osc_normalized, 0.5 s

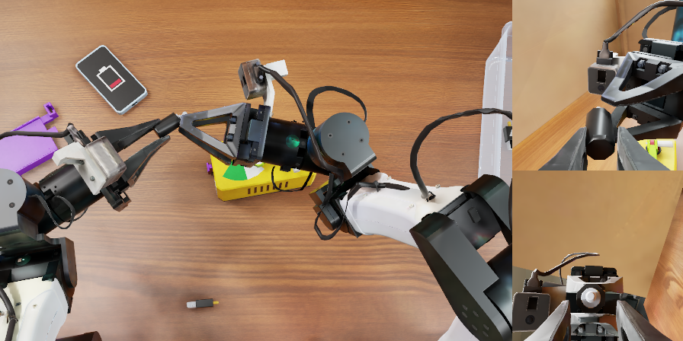R 292 104 252, 15 97 17, 21 14 -97, 28. L 281 143 258, 58 -81 3, -79 -57 -21, 17. Camera 19 35 906, 31 -2 -95, -1 -100 1

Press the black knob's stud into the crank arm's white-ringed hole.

[-0.002, -0.082, 0.007, 0.004, -0.012, 0.000, 0.41, 0.000, 0.000, 0.000, 0.000, 0.000, 0.000, 1.00]
